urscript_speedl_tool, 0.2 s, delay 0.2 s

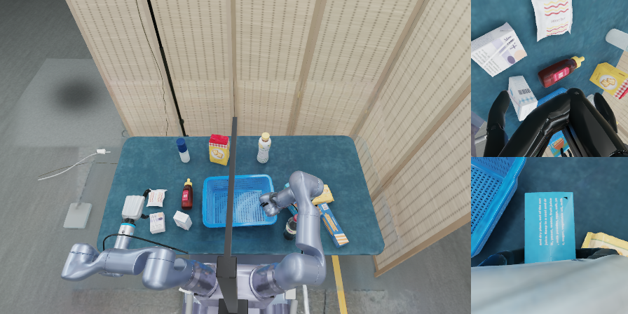R 288 1178 576, -24 88 40, 86 0 51, 52, tips -14 89 123, -27 132 142, -29 79 91, -40 82 72, -55 80 61. L -411 1146 514, 45 79 42, 7 -50 86, 102, tips 21 69 138, 32 158 137, 32 78 86, 43 81 68, 57 78 58. Camera 1325, -1 83 56, 100 1 0

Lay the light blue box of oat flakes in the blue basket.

speedl(in_tool([0.013, -0.001, -0.036, 0.01, -0.01, 0.01]), a=5) # right
rq_move(255) # right
set_thumb([0.000, 0.000, 0.000]) # right
set_index([0.000, 0.000, 0.000]) # right
set_middle([0.000, 0.000, 0.000]) # right
set_ring([0.000, 0.000, 0.000]) # right
set_little([0.000, 0.000, 0.000]) # right
speedl(in_tool([0.000, 0.000, 0.000, 0.00, 0.00, 0.00]), a=5) # left
rq_move(0) # left
set_thumb([0.000, 0.000, 0.000]) # left
set_index([0.000, 0.000, 0.000]) # left
set_middle([0.000, 0.000, 0.000]) # left
set_ring([0.000, 0.000, 0.000]) # left
set_little([0.000, 0.000, 0.000]) # left
